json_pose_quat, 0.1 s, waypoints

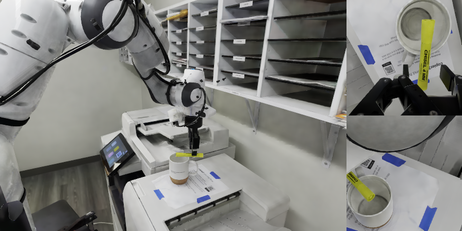R 651 13 148, 0 0 -100, 69 72 0, 52. Camera -6 -462 586, 70 63 -33, 66 -75 -1
{"arm": {"position": [0.651, 0.013, 0.148], "rotation": [0.002, 0.372, 0.928, 0.000], "gripper": 0.052}}

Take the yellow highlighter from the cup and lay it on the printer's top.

{"arm": {"position": [0.653, 0.015, 0.130], "rotation": [-0.002, 0.368, 0.930, 0.001]}}
